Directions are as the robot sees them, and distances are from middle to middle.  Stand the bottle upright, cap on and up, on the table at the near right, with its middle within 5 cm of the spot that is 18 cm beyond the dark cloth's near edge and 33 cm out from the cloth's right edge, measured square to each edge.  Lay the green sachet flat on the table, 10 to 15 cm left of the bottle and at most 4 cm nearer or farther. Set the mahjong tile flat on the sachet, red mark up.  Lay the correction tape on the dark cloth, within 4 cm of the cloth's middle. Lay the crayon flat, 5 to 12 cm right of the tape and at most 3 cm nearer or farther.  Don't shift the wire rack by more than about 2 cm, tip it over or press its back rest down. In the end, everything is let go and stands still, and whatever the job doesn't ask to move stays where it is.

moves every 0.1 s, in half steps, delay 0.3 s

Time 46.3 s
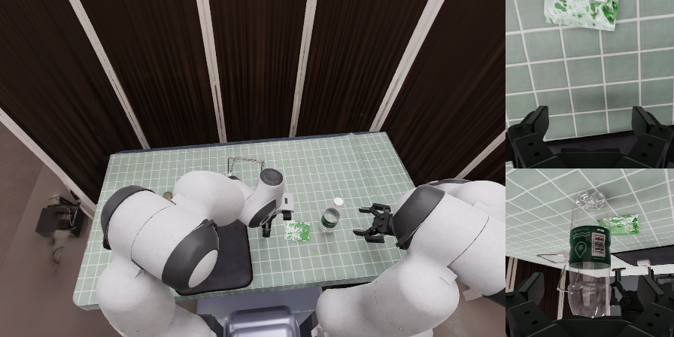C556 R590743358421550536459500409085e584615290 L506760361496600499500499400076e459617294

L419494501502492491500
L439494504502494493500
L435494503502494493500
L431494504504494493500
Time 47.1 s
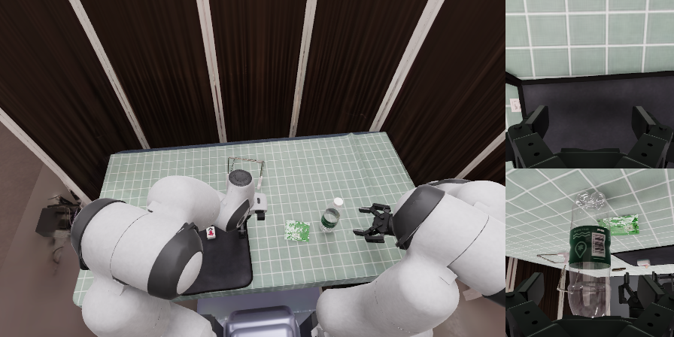C556 R590743358421550536459500409085e584615290 L483761360496600498508499400076e452614288

L421494505504492493500
L438494507504494493500
L442494508506496492500
L450494507507496494500
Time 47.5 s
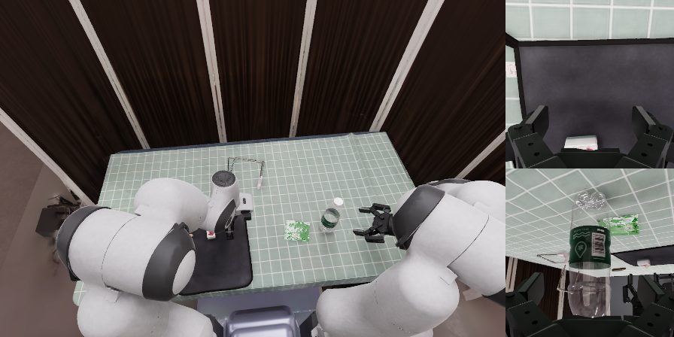C556 R590743358421550536459500409085e584615290 L471761359497600498513498401076e449613286

L455494508507496494500
L459494509505498495500
L463494510505498495500
L468494511505500495500
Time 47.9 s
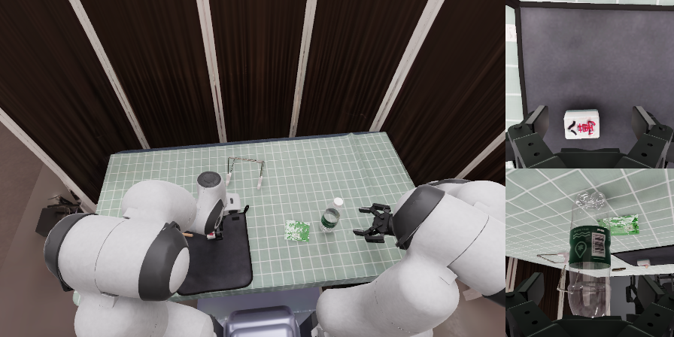C556 R590743358421550536459500409085e584615290 L463761359497600498516498401076e447613285

L476494511505500495500
L480494512505502495500
L480494512505502495500
L480494512505500495500
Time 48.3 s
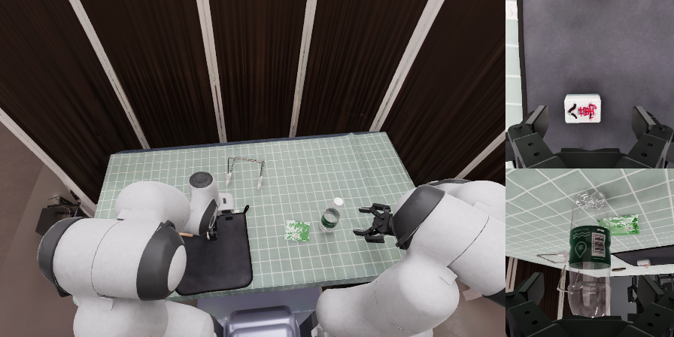C556 R590743358421550536459500409085e584615290 L458761358497600497518498402076e446613284

L478494510507500494500
L480494510507500494500
L486494510507502494500
L492492510505502496500
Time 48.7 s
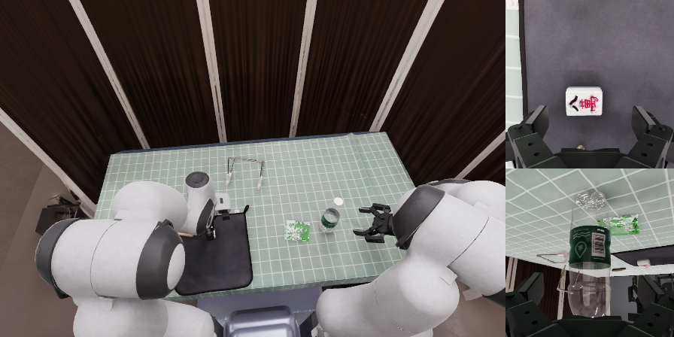C556 R590743358421550536459500409085e584615290 L455761358498600497519498402076e445613284

L497492511505502496500
L497492513505502496500
L497494513505502496500
L497494511505502496500
